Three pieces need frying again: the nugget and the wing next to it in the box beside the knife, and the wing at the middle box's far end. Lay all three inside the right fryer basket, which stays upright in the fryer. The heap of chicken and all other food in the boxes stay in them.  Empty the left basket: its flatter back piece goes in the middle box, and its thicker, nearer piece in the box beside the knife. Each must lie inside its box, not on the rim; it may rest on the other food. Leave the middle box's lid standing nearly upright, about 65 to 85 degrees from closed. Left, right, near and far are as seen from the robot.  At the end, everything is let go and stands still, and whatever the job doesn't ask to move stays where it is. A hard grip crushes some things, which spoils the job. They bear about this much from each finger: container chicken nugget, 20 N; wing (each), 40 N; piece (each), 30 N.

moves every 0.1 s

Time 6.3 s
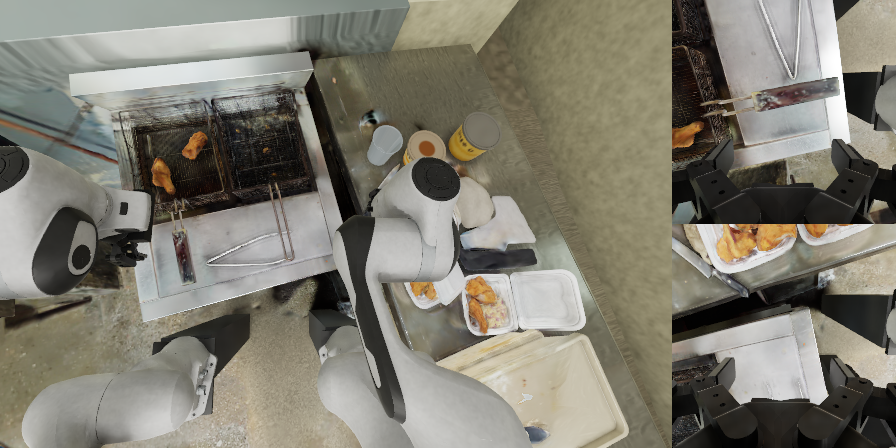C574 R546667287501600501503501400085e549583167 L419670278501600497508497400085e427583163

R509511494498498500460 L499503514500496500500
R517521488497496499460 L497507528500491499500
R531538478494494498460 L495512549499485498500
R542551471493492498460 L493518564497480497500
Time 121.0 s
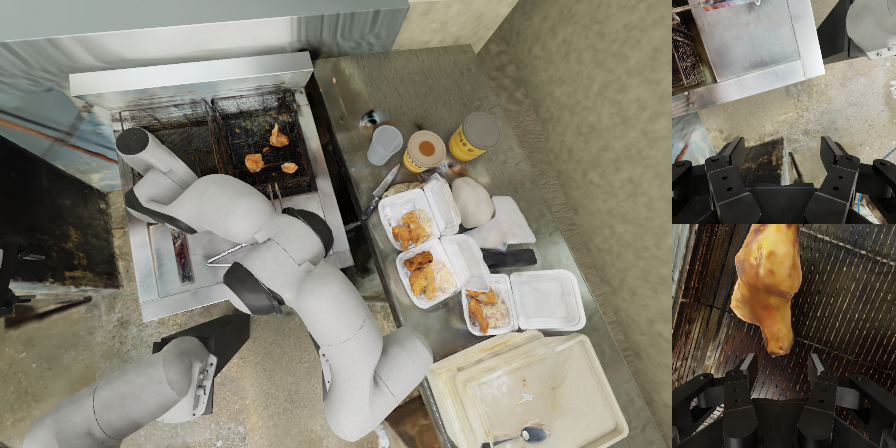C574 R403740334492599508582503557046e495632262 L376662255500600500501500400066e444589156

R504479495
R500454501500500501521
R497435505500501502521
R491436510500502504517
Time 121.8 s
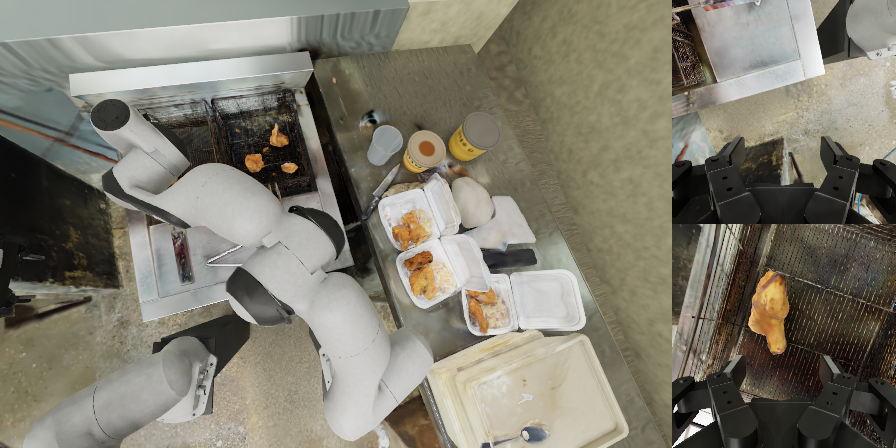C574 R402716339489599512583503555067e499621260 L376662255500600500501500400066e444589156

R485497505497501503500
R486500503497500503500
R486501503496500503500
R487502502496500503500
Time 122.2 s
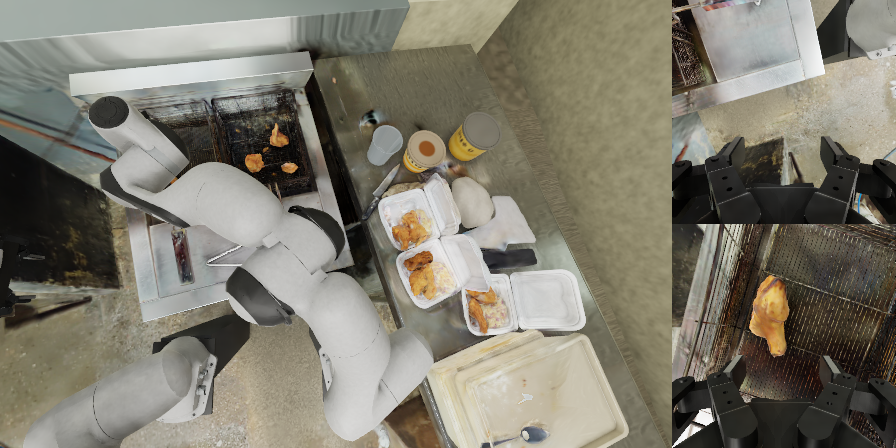C574 R402715340488598513584503555067e499621260 L376662255500600500501500400066e444589156

R487503502496500503500
R487503502496500503500
R487504502497500503500
R487502504498499503500
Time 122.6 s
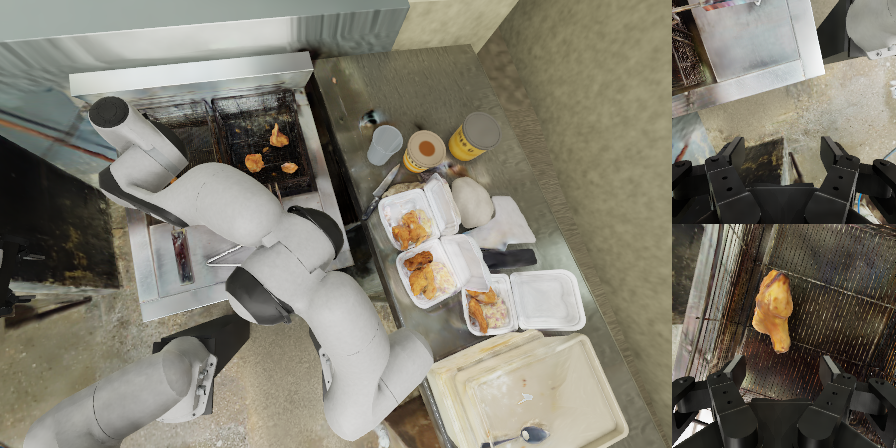C574 R401717338488599510584505554067e498623260 L376662255500600500501500400066e444589156

R489497507
R491492510
R493487510
R496488508
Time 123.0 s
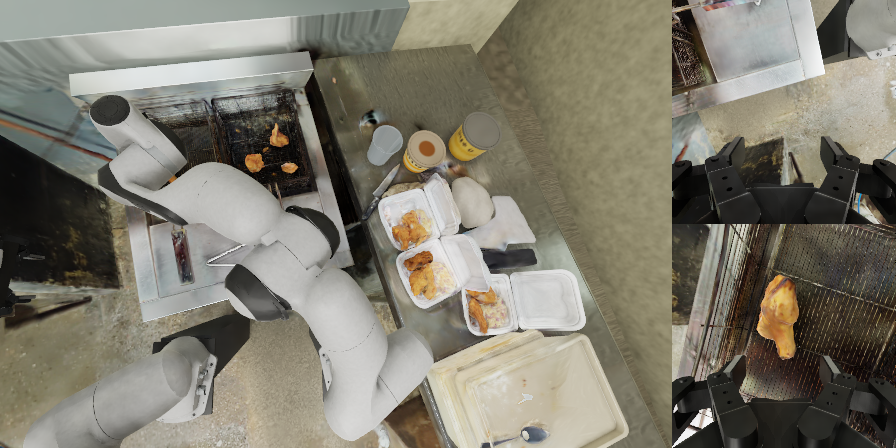C574 R399717340486599509584507554067e497626261 L376662255500600500501500400066e444589156

R498491504
R500497500
R501501498
R502502498
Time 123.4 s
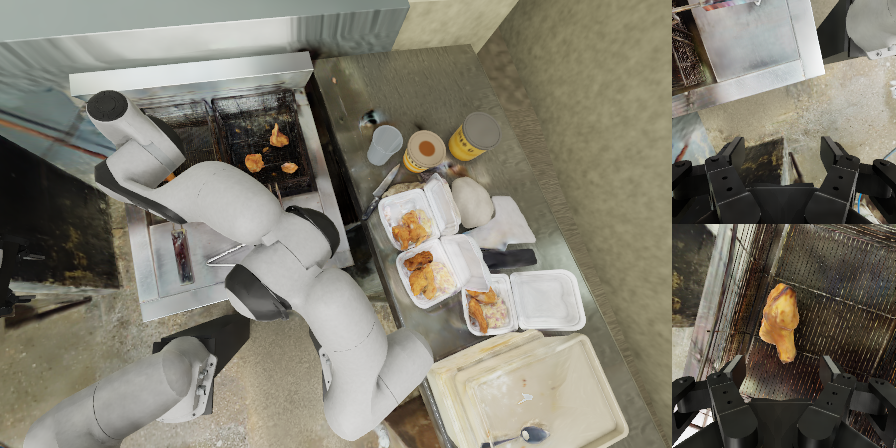C574 R398715341485598510583507555067e497626261 L376662255500600500501500400066e444589156

R502502498
R502501498
R502501498
R502500498
R502500499
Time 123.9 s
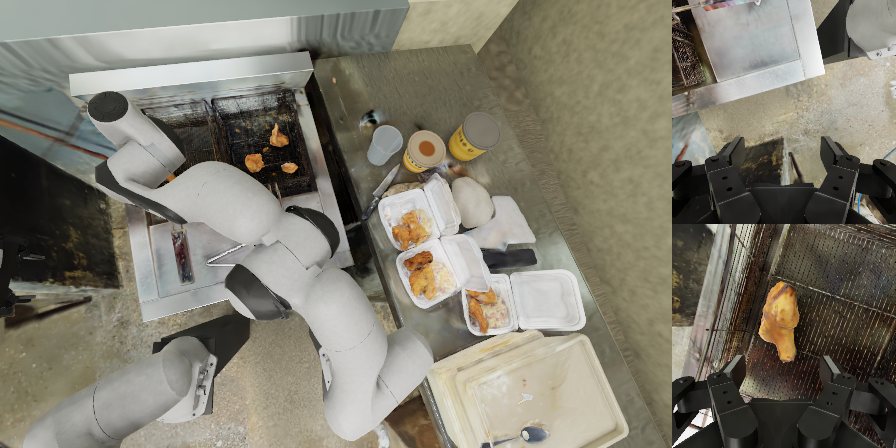C574 R398716341486598509583507555067e497626261 L376662255500600500501500400066e444589156

hold
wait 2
R501498500
R496509506502504505500
R491520513503507510500
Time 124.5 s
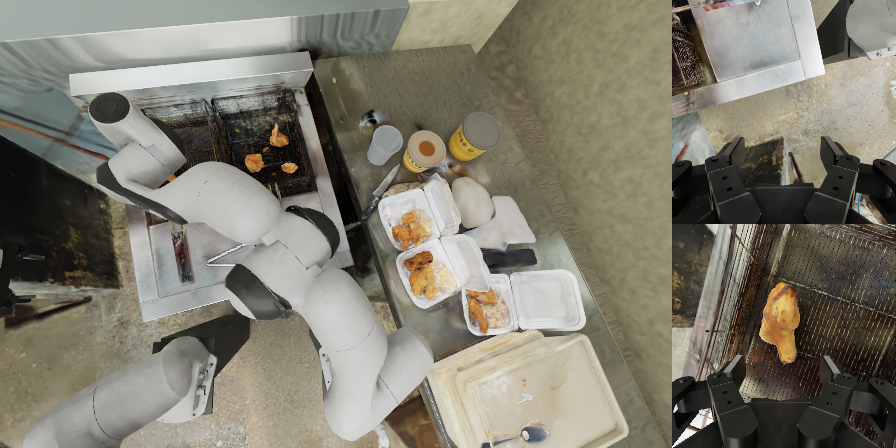C574 R398717341483598510583508555067e497626261 L376662255500600500501500400066e444589156

R488531517504510513500
R487540519503511513500
R486543516502509509500
R485542512502506505500
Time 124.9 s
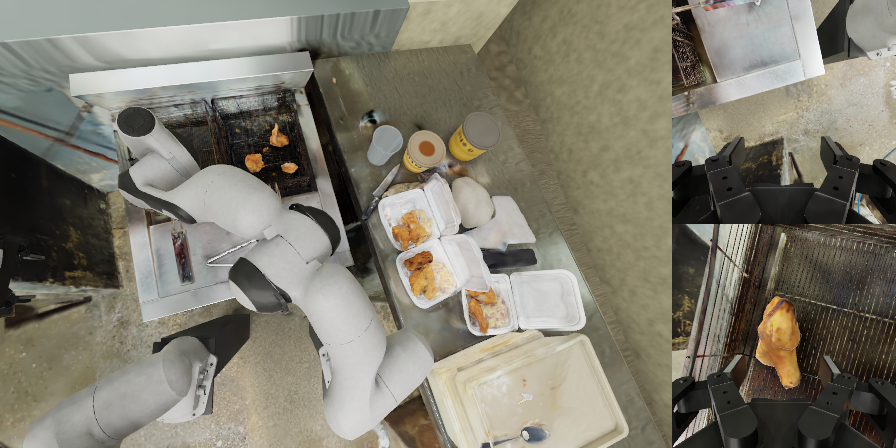C574 R396725345475596514585515550067e498629263 L376662255500600500501500400066e444589156

R483539511501505503500
R481535512502504502500
R480530513502504501500
R481526513503503501500
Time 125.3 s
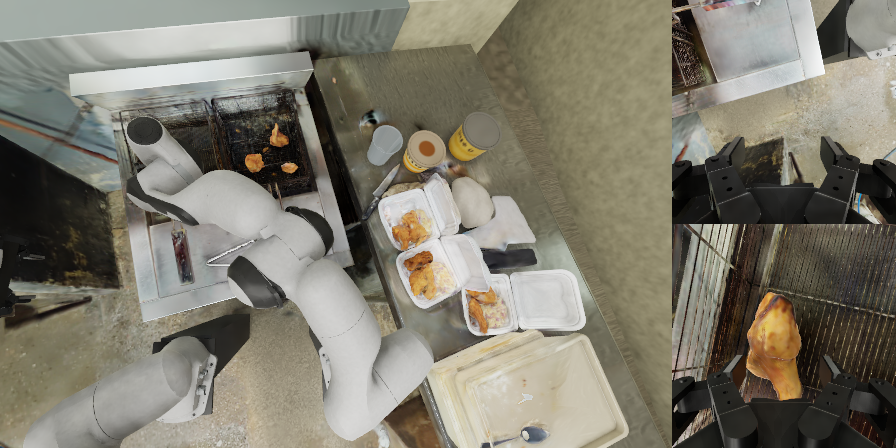C574 R394736346474595514586517548067e495638265 L376662255500600500501500400066e444589156

R483520512503503501500
R486515510502503500500
R489509509502503500500
R492506508502503500500
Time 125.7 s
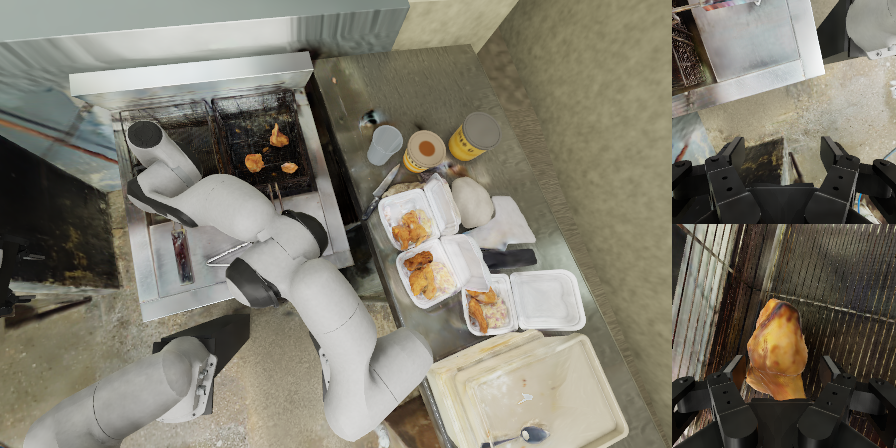C574 R391740347473595515586517548067e494644265 L376662255500600500501500400066e444589156

R494505507501503499500
R494504506
R494504505
R494502505
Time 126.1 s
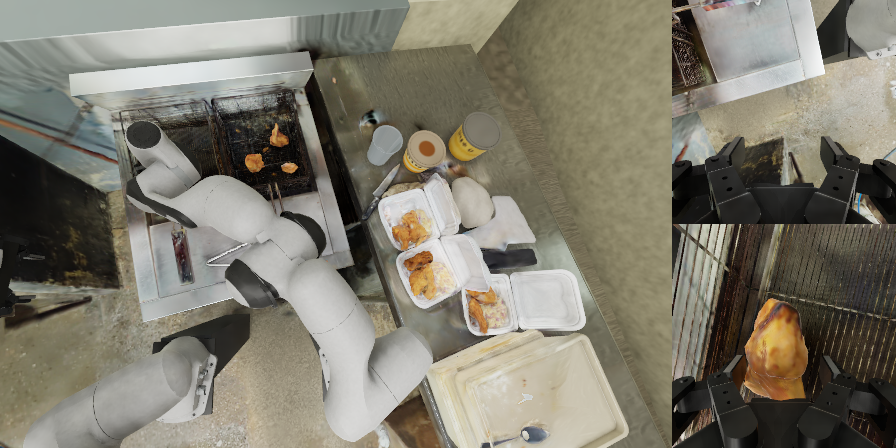C574 R391741347474595515587516547067e493646264 L376662255500600500501500400066e444589156

R495499506
R496495507
R498492507
R500493505
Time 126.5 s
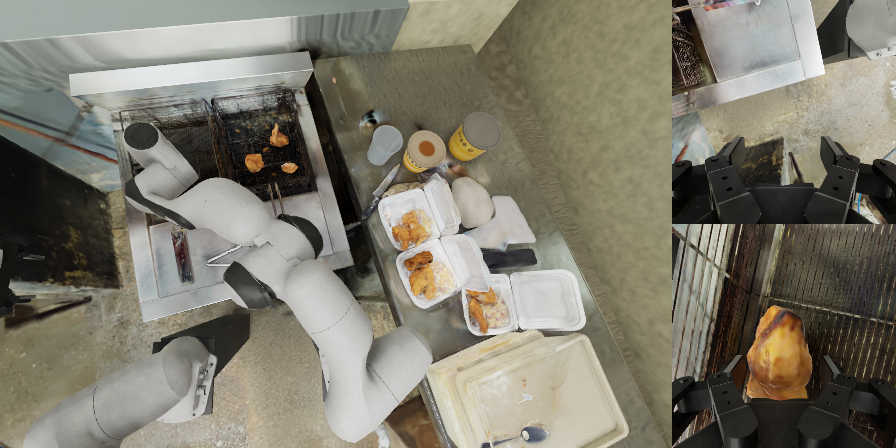C574 R390741348474595517587516546067e492649264 L376662255500600500501500400066e444589156

R501496502
hold
R501501498
R501501498
R501501498
R501501498
R501501498
R501500498
hold
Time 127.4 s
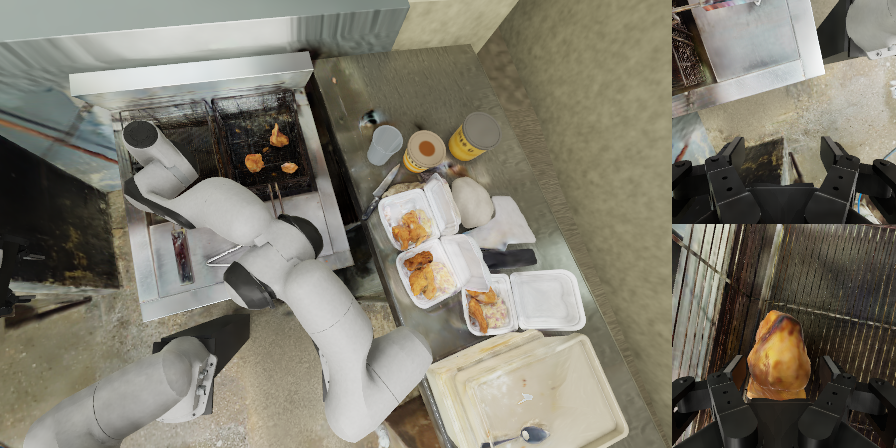C574 R390741349474595517587516546067e492649264 L376662255500600500501500400066e444589156

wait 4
R500498500
R500497502
R499497504
R499497504
R498497505
R498497505500500501481
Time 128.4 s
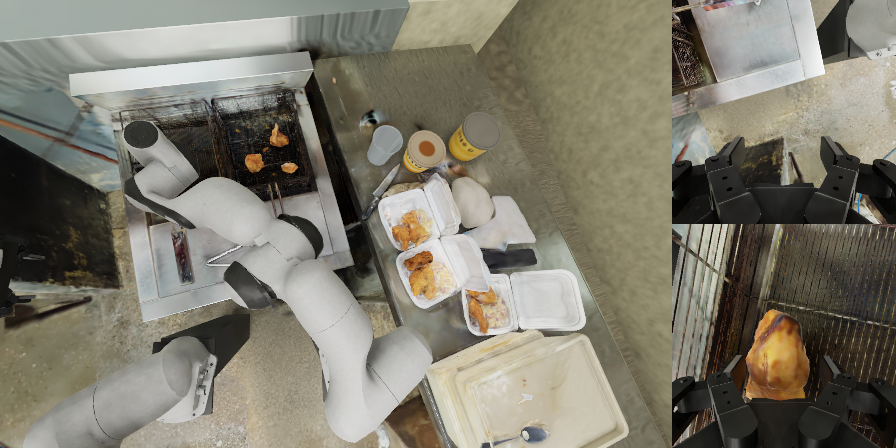C574 R390741349474595517587516546065e492649264 L376662255500600500501500400066e444589156

R498497504500499501481
R498498504500499501485
R499500504500499500494
R500501504
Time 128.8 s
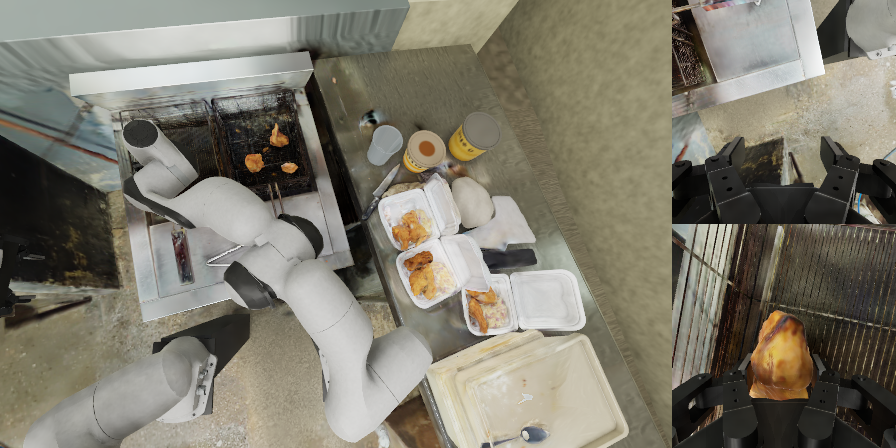C574 R390740349474595517587516546048e492649264 L376662255500600500501500400066e444589156

R500501503
R499501503
R498501502
R497501501
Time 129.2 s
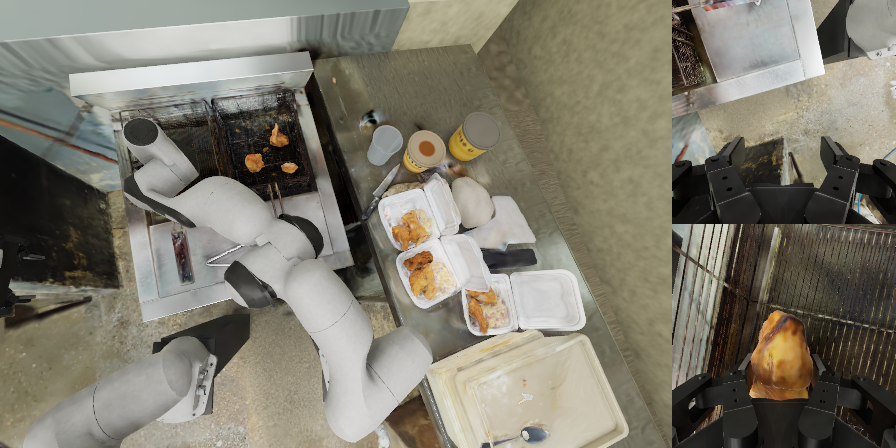C574 R390740350474595517587516546048e492650264 L376662255500600500501500400066e444589156

R497501500
R498501500
R498501499
hold
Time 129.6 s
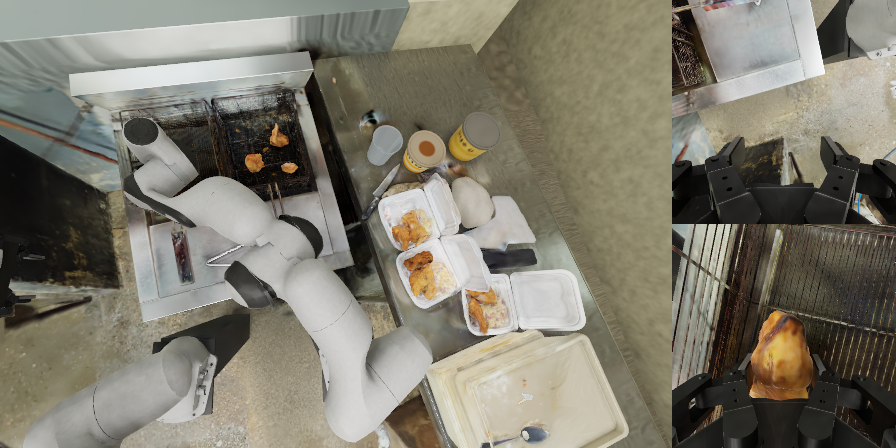C574 R390740350474595517587516547048e492651264 L376662255500600500501500400066e444589156

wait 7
R501496498
R502491497
R503489497
R504486497
R505485497
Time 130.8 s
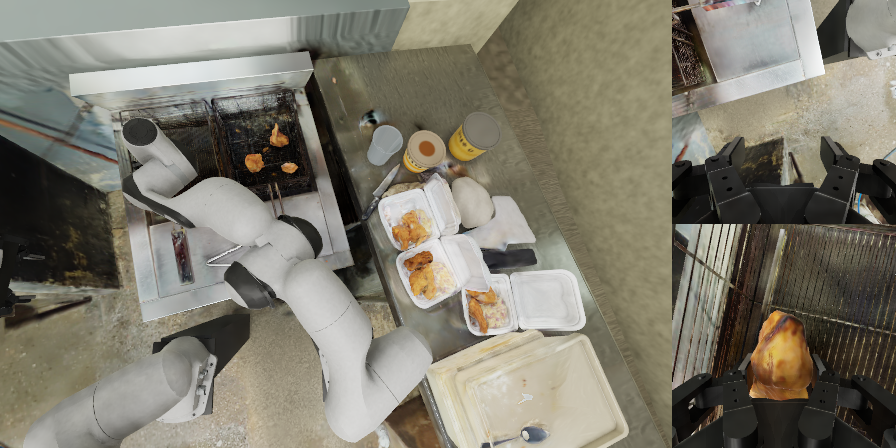C574 R389740349473595516587516547048e492651264 L376662255500600500501500400066e444589156

R507484498
R507486498
R508488498
R508490499
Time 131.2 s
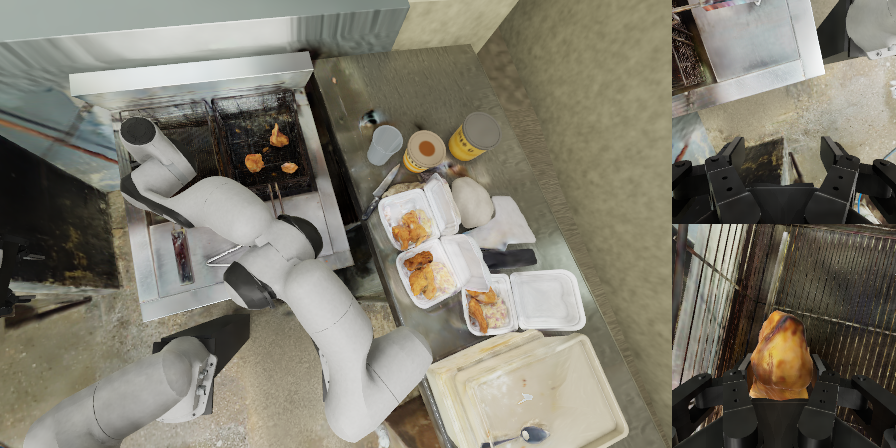C574 R389738349473595516587516547048e492649264 L376662255500600500501500400066e444589156

R508491499
R508490500
R508492499
R508497497
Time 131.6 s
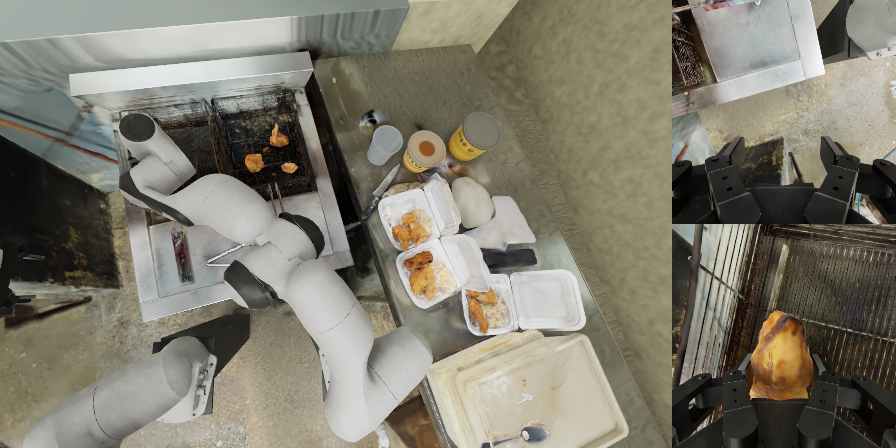C574 R389734351472594518587517547048e492647264 L376662255500600500501500400066e444589156

R507505494
R505510493
R502511494
R500508497
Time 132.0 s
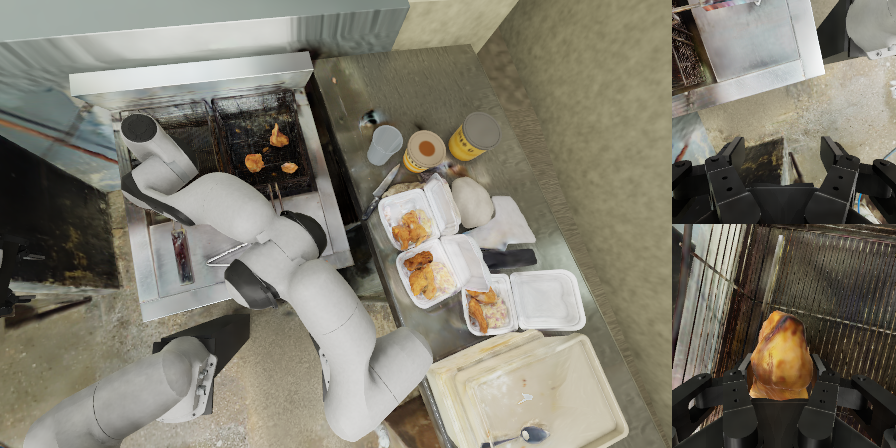C574 R391736349474595516587516547048e493644264 L376662255500600500501500400066e444589156

R499503500
R498500502
R498499503
R498499502
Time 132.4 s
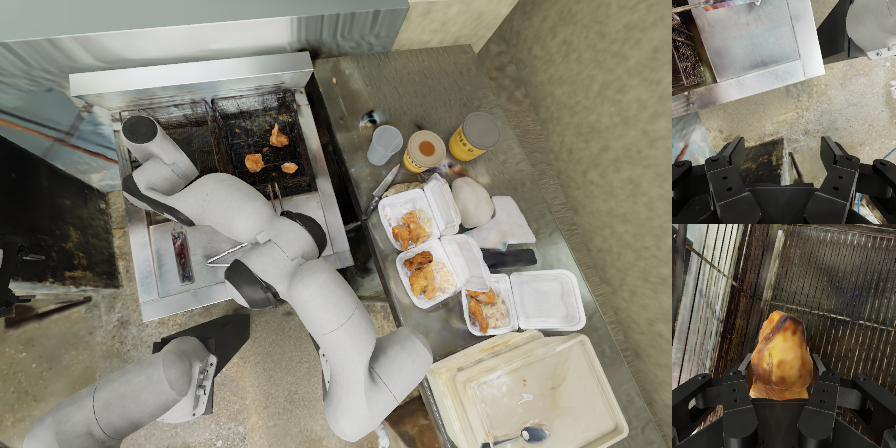C574 R391736348474595516587516547048e493644264 L376662255500600500501500400066e444589156

R498499502
R499499502
R499499502
R499499502
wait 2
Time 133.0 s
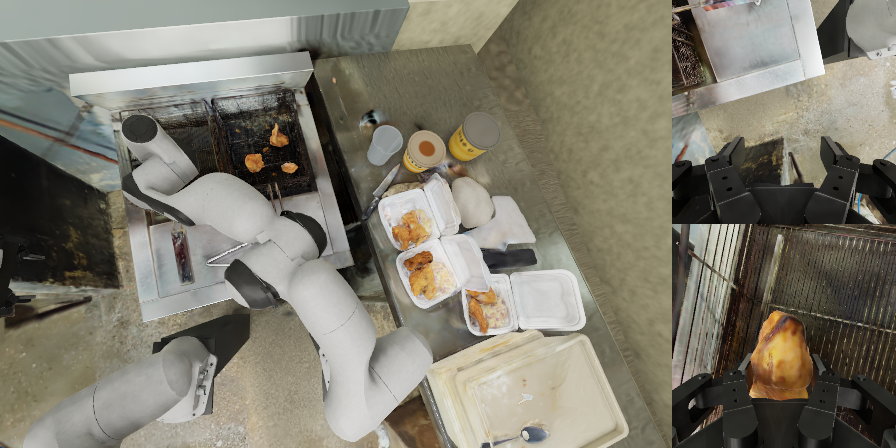C574 R391736349473595516587516547048e493644264 L376662255500600500501500400066e444589156

hold
R499502500
R499502500
R499502500
R500502500
R500502500
R500502500
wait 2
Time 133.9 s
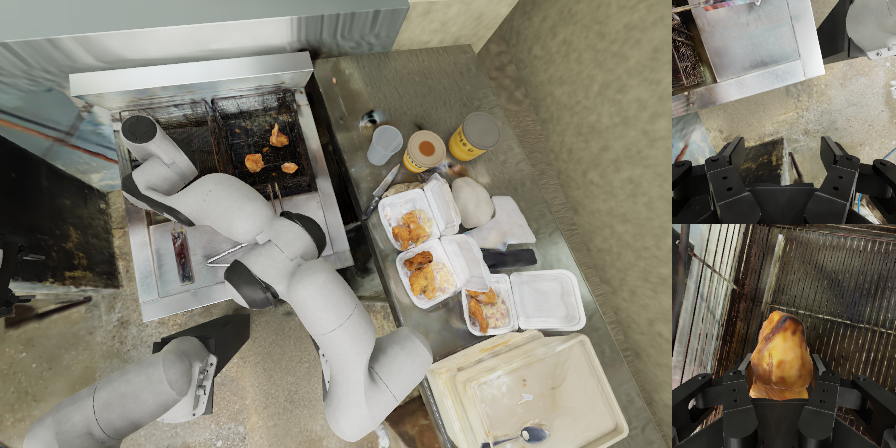C574 R390736349474595517587516547048e493645264 L376662255500600500501500400066e444589156

hold
hold
hold
R504486497500498499500
R508473495500496499500
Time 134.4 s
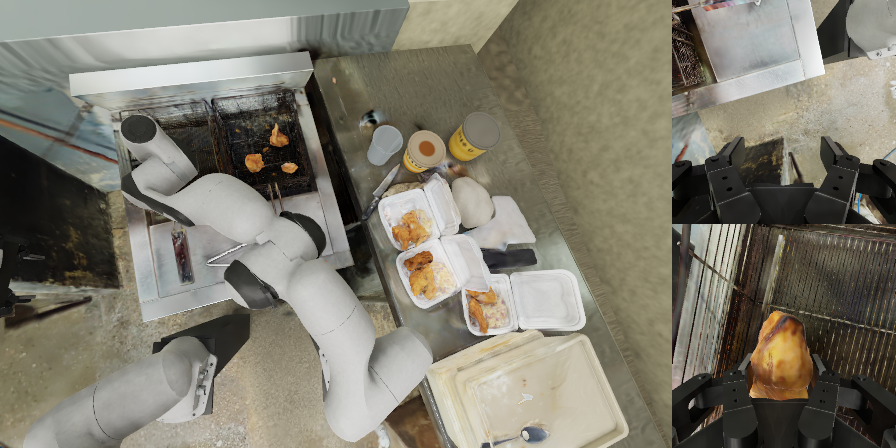C574 R390735349474595517587516547048e493644264 L376662255500600500501500400066e444589156

R515451491500493497500
R522434485500490496500
R529422480500487494500
R535418476499485494500
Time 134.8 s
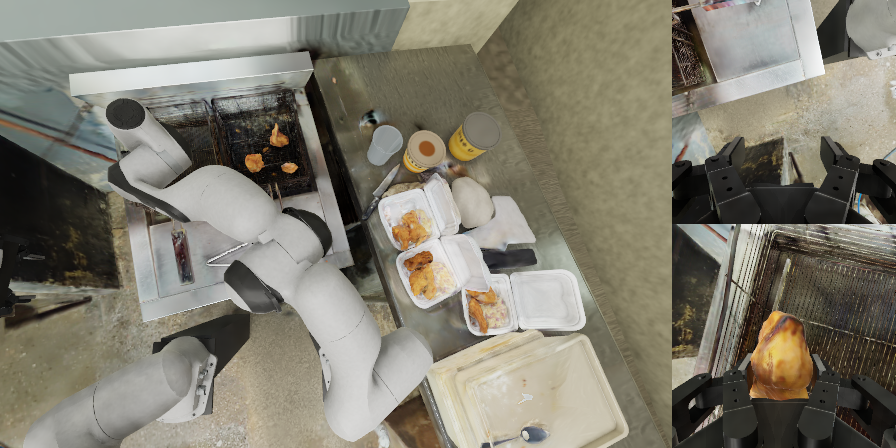C574 R392718349474595517584513552048e496633263 L376662255500600500501500400066e444589156

R546424472499484493500
R556432470498483493500
R570450469498483493500
R580464469498483493500
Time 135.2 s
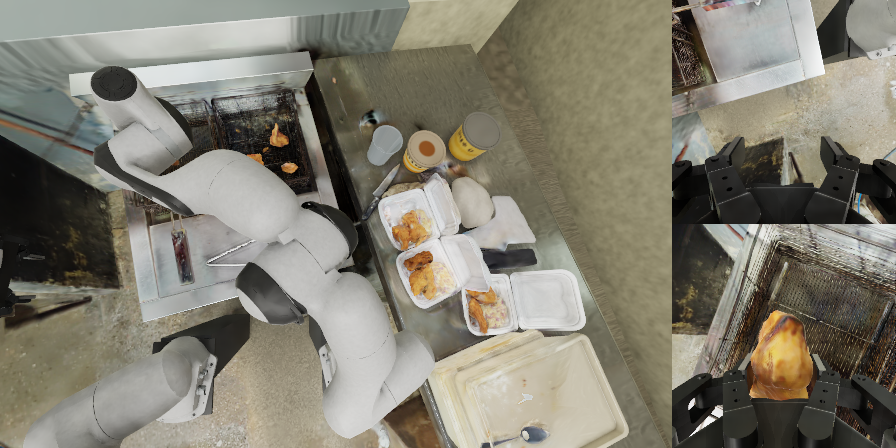C574 R403698347477596514578509562048e505615260 L376662255500600500501500400066e444589156

R589480469498483494500
R593490468498483494500
R594495467499484495500
R592496467500484496500
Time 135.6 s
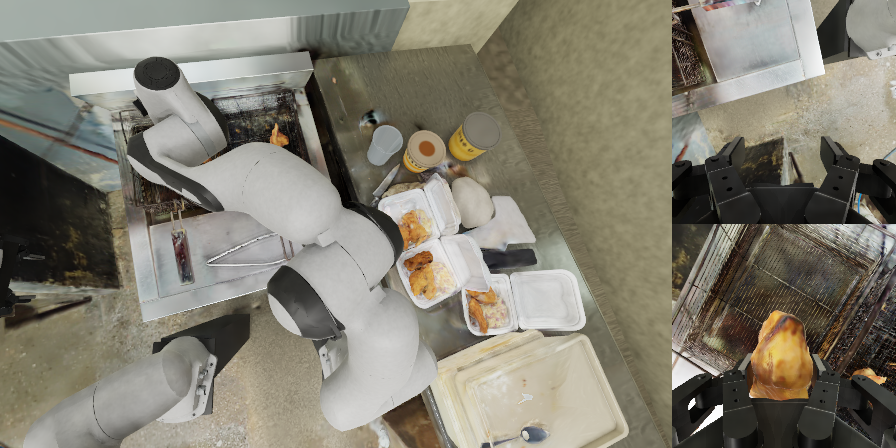C574 R427694345481598509570506572048e518601256 L376662255500600500501500400066e444589156

R590496467500484497500
R589495467500484497500
R588495468501485497500
R588496469501485497500
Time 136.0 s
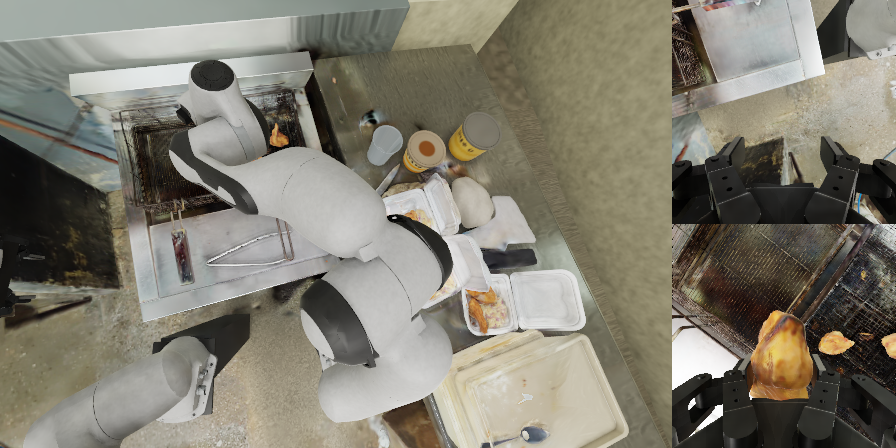C574 R448692342483598506561506579048e528592250 L376662255500600500501500400066e444589156

R587497469502485497500
R586498469502485497500
R586499469502485497500
R585500470501485497500
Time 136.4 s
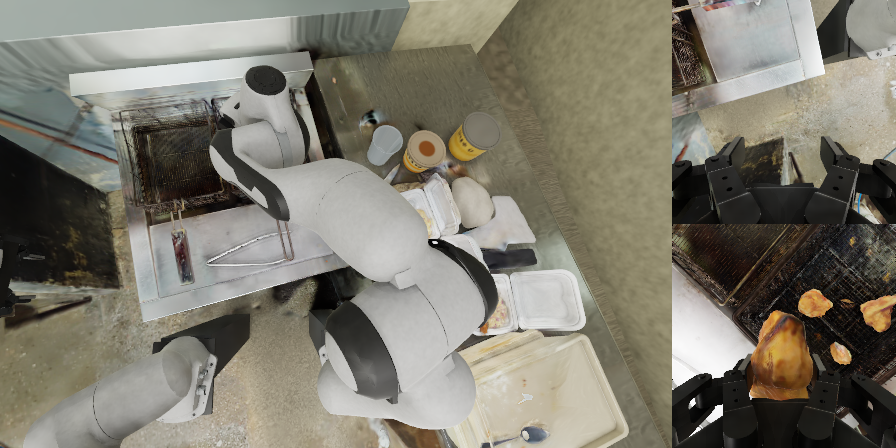C574 R475691339485599503550505586048e537584240 L376662255500600500501500400066e444589156

R585501470501485496500
R586502470501485496500
R586503469500485496500
R585504468499485496500
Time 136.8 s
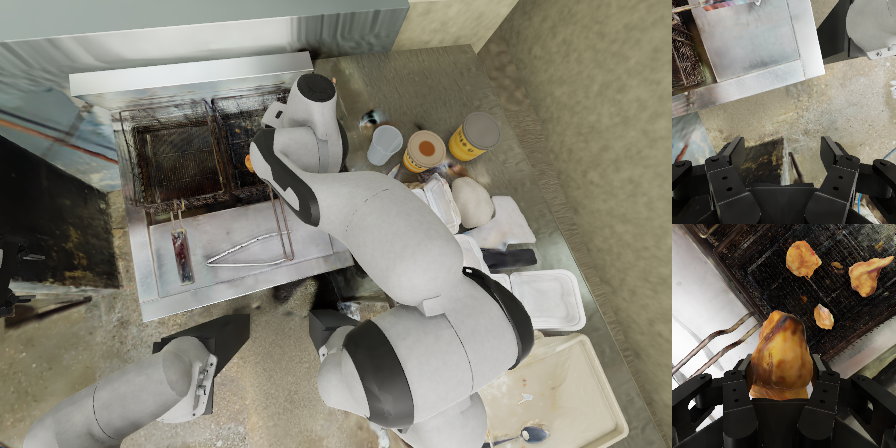C574 R499691337487599502539503592048e541580233 L376662255500600500501500400066e444589156

R585504468499485496500
R583505469499485497500
R582505469499485497500
R581506469499485497500
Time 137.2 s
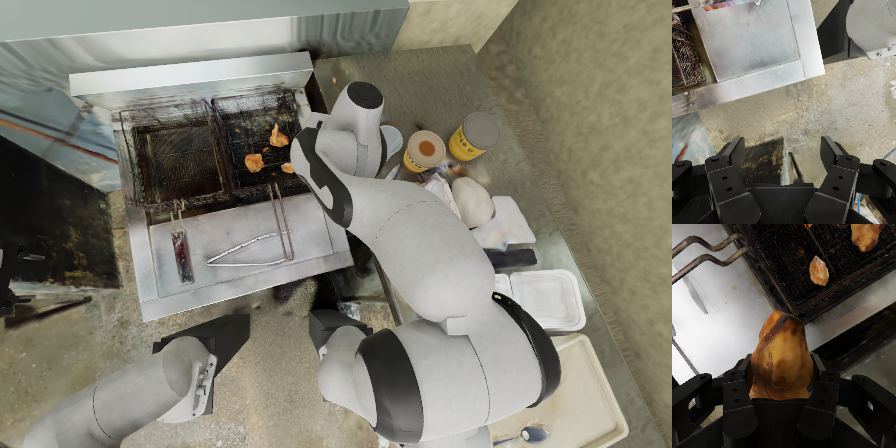C574 R523691334490599500528503596048e545578228 L376662255500600500501500400066e444589156

R580507469499485497500
R579507470498485497500
R578507470498485497500
R578508471498485497500
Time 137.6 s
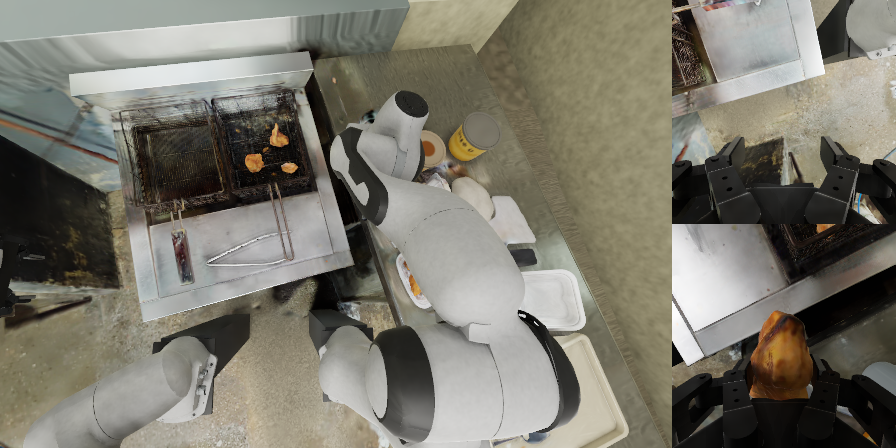C574 R547693332491600498517504599048e548578226 L376662255500600500501500400066e444589156

R578509471498484496500
R578510471497484496500
R575518471497484496500
R572525473496483497500
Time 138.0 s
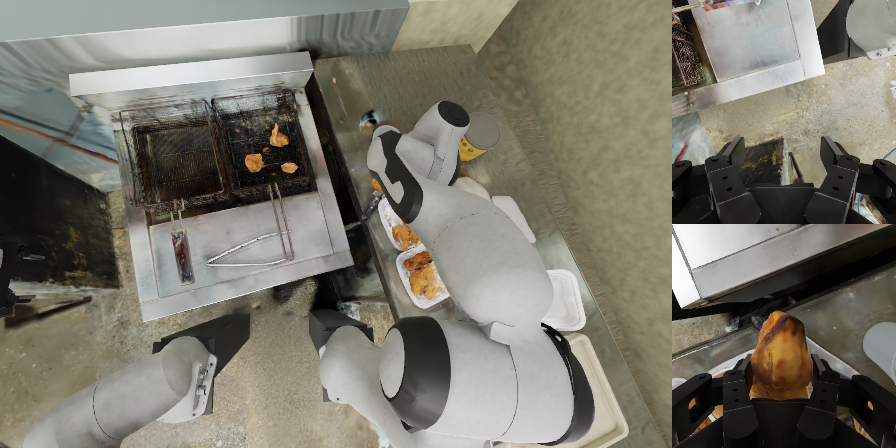C574 R571694328495600496505504600048e552578226 L376662255500600500501500400066e444589156

R563542475497487498500
R555555478498491499500
R543568482499493499500
R533577482499494499500
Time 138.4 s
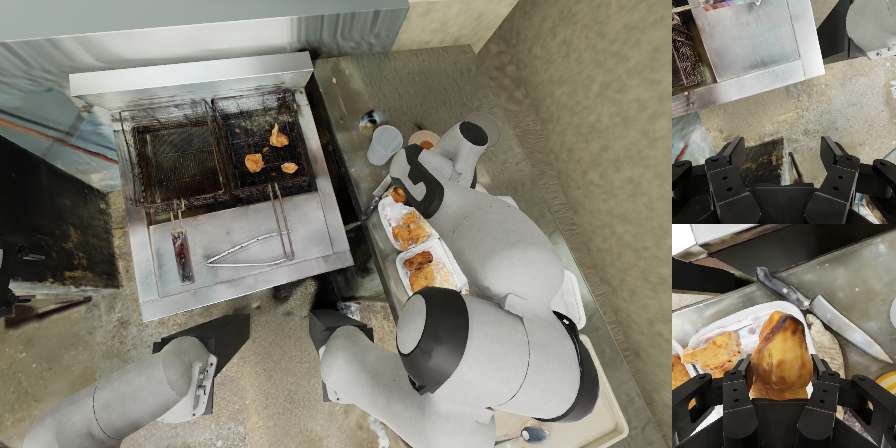C574 R589707324496600494500506600048e558581233 L376662255500600500501500400066e444589156

R520572483499495499500
R511564484499495499500
R504547487500495500500
R500532488501495500500
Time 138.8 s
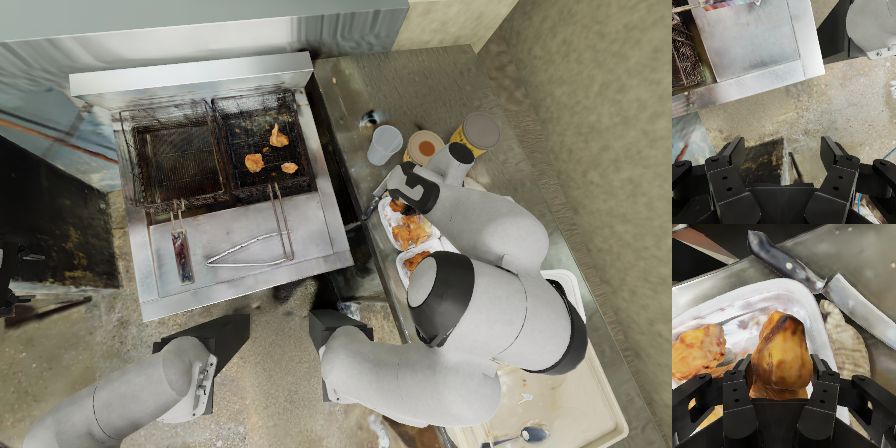C574 R593724322496600492499508600048e564586242 L376662255500600500501500400066e444589156

R499520489501496499500
R500512488501496499500
R499509487500496499515
R499507487500496499515e506498494
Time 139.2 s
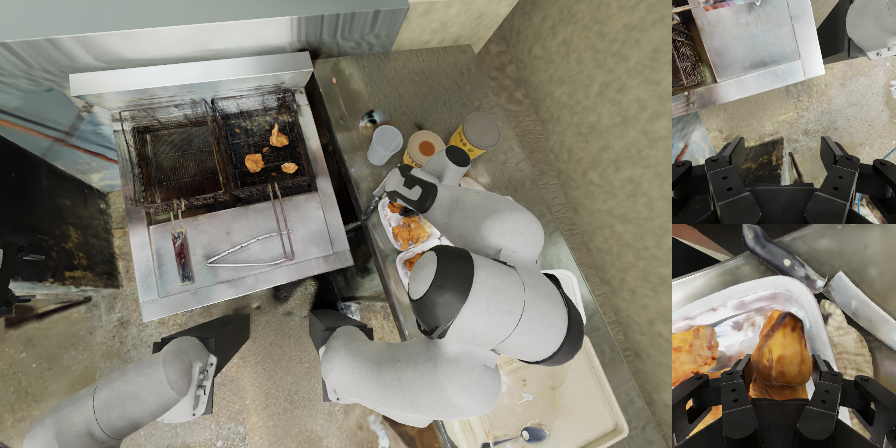C574 R593728322496600493498507600056e565587244 L376662255500600500501500400066e444589156

R499507487500496499512e506498494
R499506488
R498506488
R496506489
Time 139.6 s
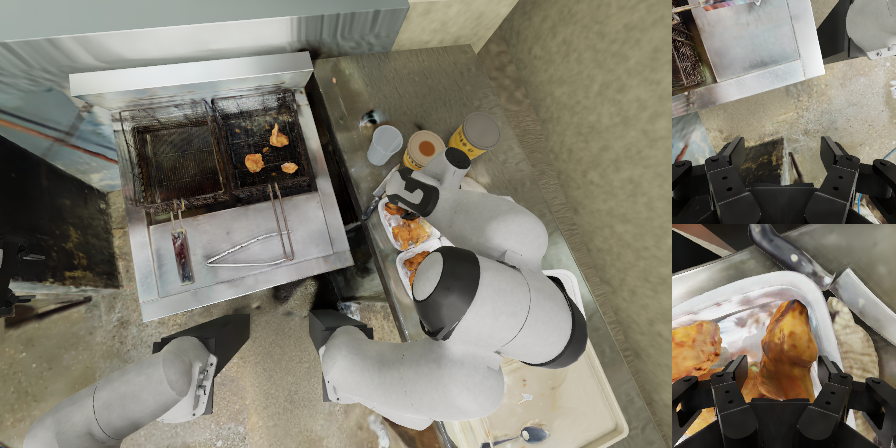C574 R594729321497600493496507600063e566587244 L376662255500600500501500400066e444589156

R496504492
R496502492
R496501493
R497500494
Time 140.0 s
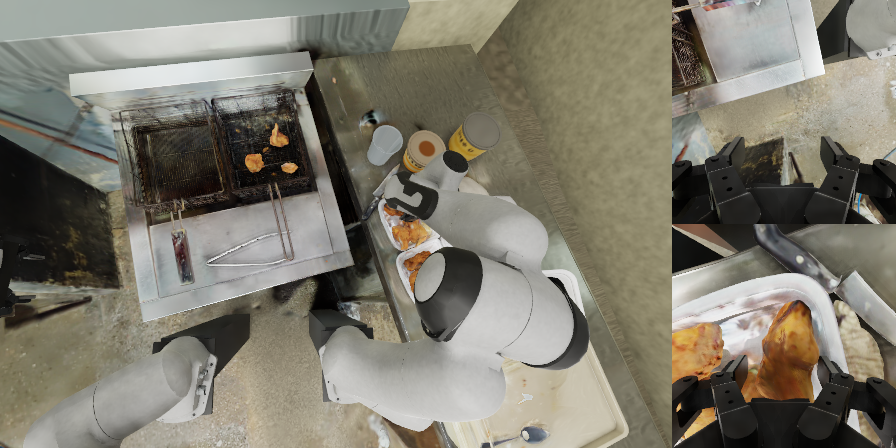C574 R593730320497600493495506600063e567587243 L376662255500600500501500400066e444589156

R498499496
R499498498
R501497499
R502497500
